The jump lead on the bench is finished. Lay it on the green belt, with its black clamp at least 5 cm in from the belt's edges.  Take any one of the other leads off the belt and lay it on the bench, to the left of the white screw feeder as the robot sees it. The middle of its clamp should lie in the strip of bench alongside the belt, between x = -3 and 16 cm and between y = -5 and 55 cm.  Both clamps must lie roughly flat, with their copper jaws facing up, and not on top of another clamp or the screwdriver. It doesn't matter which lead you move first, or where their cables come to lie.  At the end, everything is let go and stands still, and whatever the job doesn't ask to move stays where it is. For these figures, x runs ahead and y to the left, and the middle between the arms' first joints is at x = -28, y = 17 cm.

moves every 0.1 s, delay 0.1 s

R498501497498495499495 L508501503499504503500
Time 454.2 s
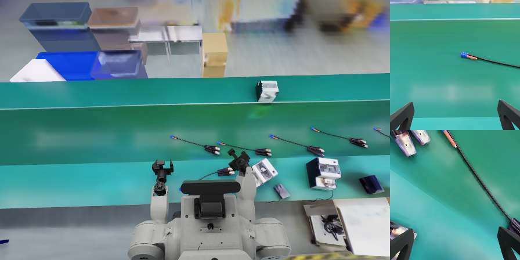C561 R571797358499582558576463554089e563794227 L447792354497534594600501503089e457785196

R495499497498489499495 L516502506497509505500
R496499494497483498500e514501503 L524502509495514508500
R495499492495480497500e519501504 L528501512495516510500
R494499491494478497500 L533503514494518513500
R493499491494475496500 L536503515494520514500
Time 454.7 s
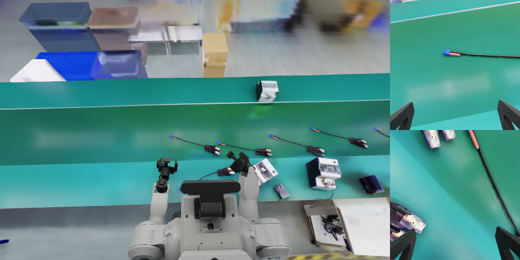C561 R569798354488586550561467572085e569794227 L457793357510541591598511484089e446787201

R497499491494474495500 L537502516494522514500
R496500491494474495500e558493511 L535501517494522514500
R495500491494475496500e562490513 L534501518494521515500
R495501489493473495500e564487515 L534501519494521515500
R499501489494473495500e562484518 L536501520494522515500e462493573
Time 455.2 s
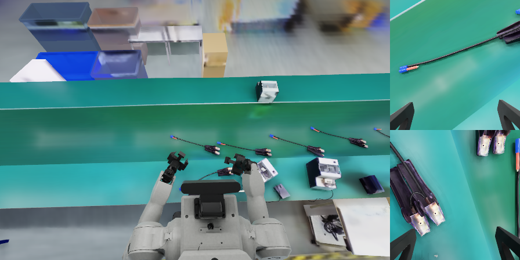C561 R564800347474592530522475594085e592791232 L479796364533557575579527445089e424787224

R499500491494475495500e557482519 L538502520493524516500e466489581
R500499492495479496500e551482519 L541502522492525518500e469484590
R501498495496482496500 L546502523491527519500e474479601
R502498497497487497500 L550503524491530521500e479473611
R499498498498489498500e535483516 L554504526490533523500e486466621
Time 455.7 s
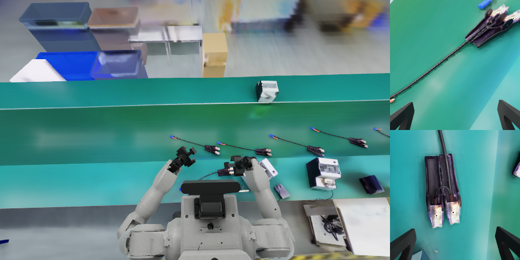C561 R564801343472595513489483598085e613784239 L494797369542569560557531424089e414784248

R496498498499493499500e537480513 L559505528489536526500e495459631
R504498500500496498500e539478511 L562505530488539528500e506453639
R510496504 L566506532487542531500e517447645
R504497503 L569506535486545533500e530441649
R498498501e523485508 L570505536486546534500e541438648
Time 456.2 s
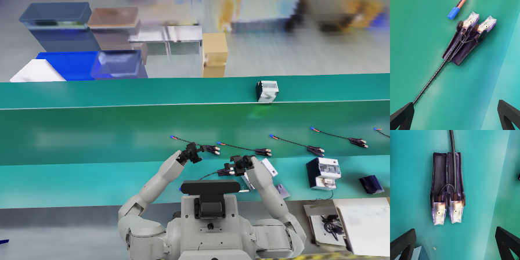C561 R563801343472596510483485597085e625777244 L508799373545578543532531411089e414779271

R497498500e529480510 L571504537486547535500e552435646
R505497501e531478511 L569502536486546535500e559434638
R509496505 L564501536487544535500e565434630
L556500535489541534500e565436618
R493503496e519484507 L550498533490538532500e565438607
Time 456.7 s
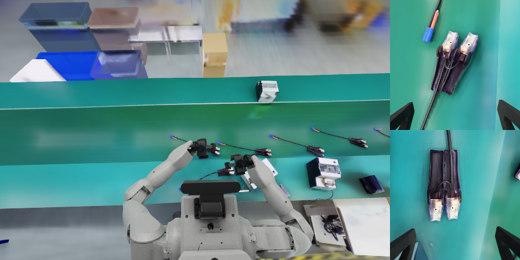C561 R563800344472595511482484597085e632773247 L523802377543587523502525403089e421772293

R496502497e520484506 L539496530492531528500e556445589
R506499499 L528494526494525523500e546453571
R506496506 L519492523497518518500e535462554
R497501500 L511491519499512513500e524472537
R496503496 L506491514500506507500e514483521
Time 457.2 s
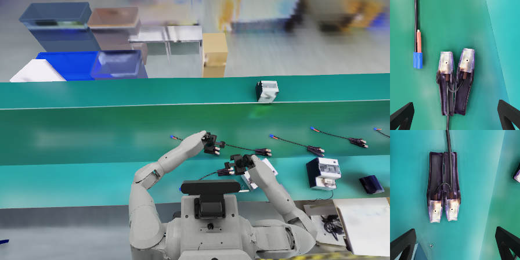C561 R562800343472595511482484597085e635770248 L533802383526596507472515405089e432762311

R499501498 L502494507
hold
L497504498
L497503498
L498503499
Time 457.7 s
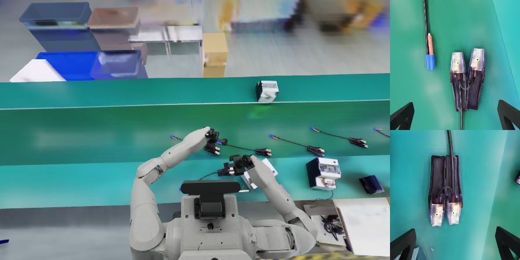C561 R562800343471595510482484597085e635770248 L534799386525596508470516406089e435758316

L498502500
hold
hold
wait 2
R498510499498500499500 L500511498498500501500
R495521497496499499500 L500521497496500502500
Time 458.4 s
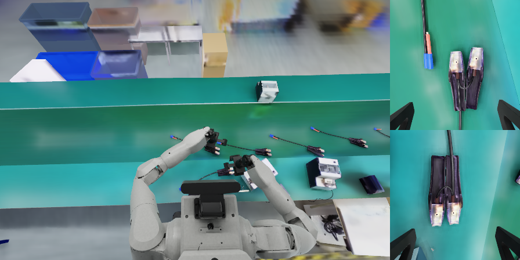C561 R562801343471595509482485597085e635770249 L533800386525597507470515406089e435759316

R493527496494498499500 L502528495494500502500
R494526498494499499500e502497511 L505527494494501501500
R494522500496499500500e505495512 L508523494495501501500
R498519501497499499500 L507520496496500501500
R502515504498501498500 L507517497497500501500
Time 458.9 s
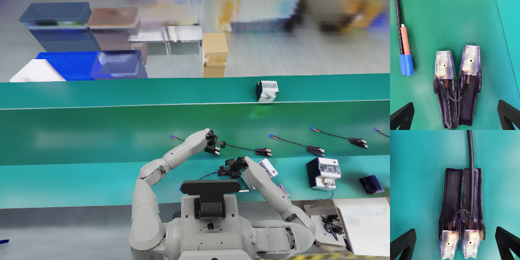C561 R558814339472596499479494598085e635770251 L533813384521598499470506405089e438761315

R497514503498501499500 L507515497497500500500
R495512500498500500500e501499508 L507511498
R495510500e503497508 L506509499
R499506502499500499500 L505505499499500500500
R503503504 L505503500
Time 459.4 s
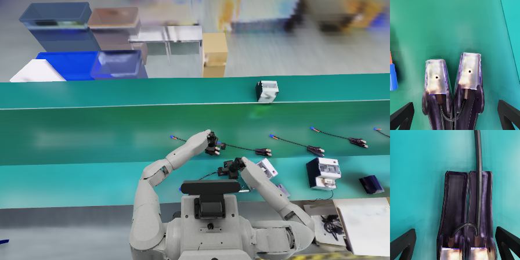C561 R557821339474596496479498598085e635770253 L534820383520598495470501405089e442762314

R501501503500500500460 L505500500500500500460
R500500502500500500460e502498503 L504499500500501499460
R500501500500500500463e503497503 L504498500500501499460
R501500501500500500483 L503498500500500500480
R501500501500500500483 L503498500500500500481
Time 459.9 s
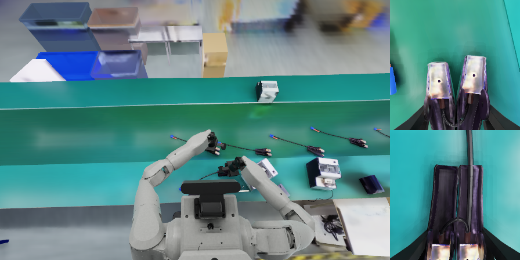C561 R557820340474596497479498598051e635769254 L534820384520598495470501405054e442762314

R500500500500500500484 L503498500500500500481
L503499499500500500481
R500489500502500500490 L499488501
R500478500504500501490 L493477502
R500471500506499501490 L489470504
R501469500507499501490 L485468510
R500482498504500500490 L487478511
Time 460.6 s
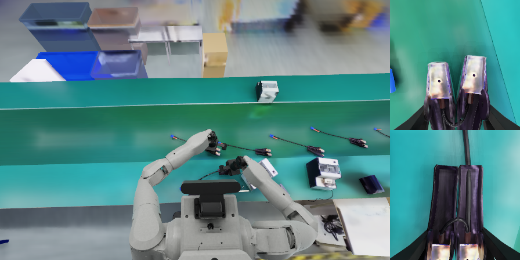C561 R557811341473596503479491597051e638767254 L533813382520598493468499405054e440761316

R499494497 L493490507e491492505
L497498502
L498499501
L498498503
L499498503
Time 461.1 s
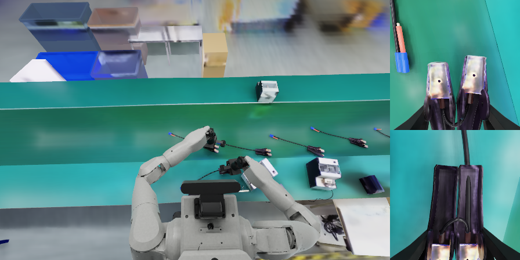C561 R557809341473596505480489597051e639766254 L532809384520598494469500405054e435758316

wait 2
L488500492501499500490
L477499484501498499490
R495500512500501500490 L461501474500497500490
R489500524500502500490 L451504470500496501490
R480497541501504501490 L443502465501495500490
R475493552502506502490e473513545 L440501462502495500490
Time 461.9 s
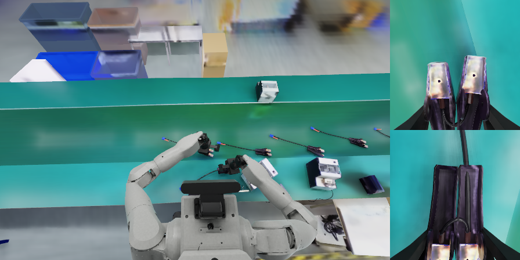C561 R554811346473596503482492598051e634768260 L516808372521598497473503404054e419759307

R471493562502507501490e468511554 L436500458502494500490e434497454
R470492568502507500490 L433501453501494500490e432494448
R467493575502508500490e455508562 L431500451501494500490e433492442
R460492578502508501490e449505564 L429500450502494500490e434488437
R461492577501508501490e448501563 L431501450502494501490e438484436
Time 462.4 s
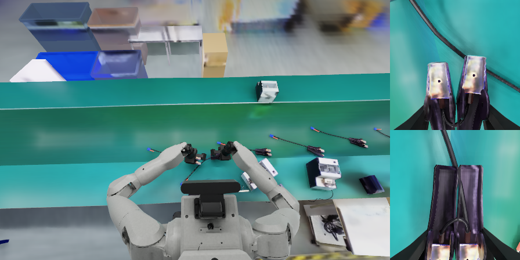C561 R541811372474596507493491599051e618772281 L493807356522597502481507402054e395758288

R463491577501508501490e446497561 L433502450501495501490e441479436
R464492571501507501490e448494554 L438504453500495501490e448477439
R466492562502506501490e451491547 L442505457500496501490e453474443
R472497550502505501490 L451511462500496501490e462476449
R478504541501504501490 L459515467500497501490e471479456
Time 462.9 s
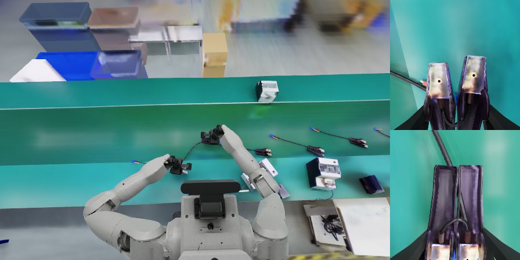C561 R526809402474596511505489599051e596771303 L470807339522597507489510401054e377751267

R483513531497503501490 L472521475497498501490
R487519523495502500490 L482523481493500501490
R490519513495501500490 L493521490493500500490
R492515509496500501490 L495518498495500500490
R495511505497499501490 L498513500497500500490
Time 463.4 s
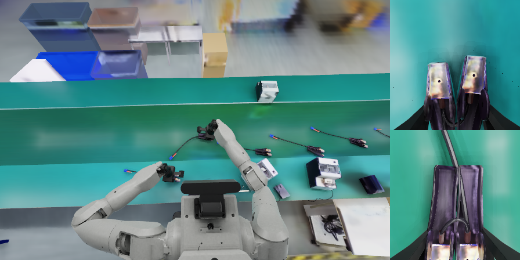C561 R521819410475597505508497600051e584768311 L461817331521598501491503400054e372747257

R497508504 L500510499
R498502502 L501505498
R497500501 L502502499
R498500501
R498500501
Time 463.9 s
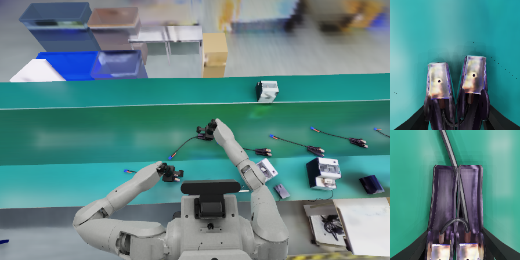C561 R521821412475597504508498600051e582768312 L460819331521598500491502400054e372748257

R498500501
R498500501
R498499501
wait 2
R499499500499500500530 L500500500499500500528
R500500500499500500530 L500500499499500500528
R500499500500500500524 L500500499500500500524
R501500500500500500506 L500500499500500500505
